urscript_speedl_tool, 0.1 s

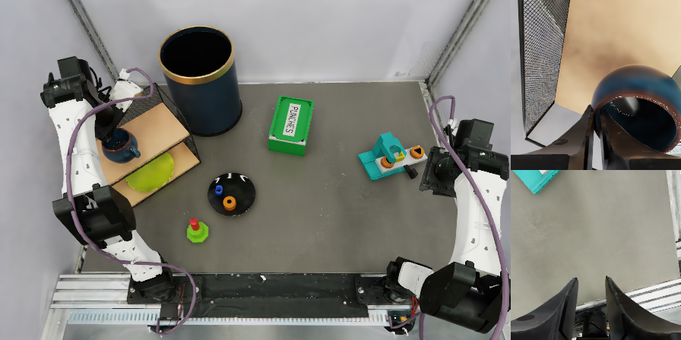R 417 778 376, 14 90 41, 94 1 -35, 30. L -403 709 506, -3 91 41, 79 27 -54, 7. Camera 965, -3 87 48, 100 3 0

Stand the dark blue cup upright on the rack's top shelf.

speedl(in_tool([0.000, 0.000, 0.000, 0.00, 0.00, 0.00]), a=5) # right
rq_move(167) # right
speedl(in_tool([0.000, -0.016, 0.041, 0.02, -0.03, -0.20]), a=5) # left
rq_move(255) # left
